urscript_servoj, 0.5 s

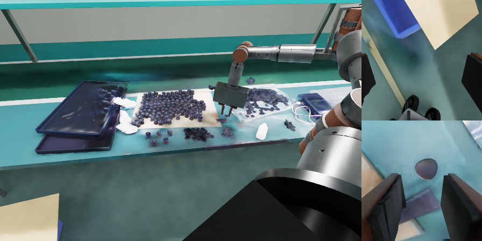R joints 6 12 -15 -89 93 80 83, 532 -609 33, 0 0 -100, -86 -51 0, 28. L joints -113 -107 73 -119 24 121 -25, 563 459 -34, 24 2 -97, 64 -76 15, 72. Torso joints 348. Base. Head -35 43. Camera 138 -45 582, 59 -43 -68, -58 -81 0
servoj([0.1012, 0.2180, -0.2657, -1.5516, 1.6287, 1.3944, 1.4418]) # right
rq_move(158) # right
servoj([-1.9750, -1.8633, 1.2724, -2.0847, 0.4243, 2.1108, -0.4354]) # left
rq_move(1) # left
set_torso([0.348])
set_base([0.000, 0.000, 0.0000])
set_head([-0.6187, 0.7497])

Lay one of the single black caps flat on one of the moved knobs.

servoj([0.0911, 0.2153, -0.2731, -1.5536, 1.6252, 1.3763, 1.4418]) # right
rq_move(159) # right
set_base([0.000, 0.000, -0.0001])
set_head([-0.6161, 0.7495])
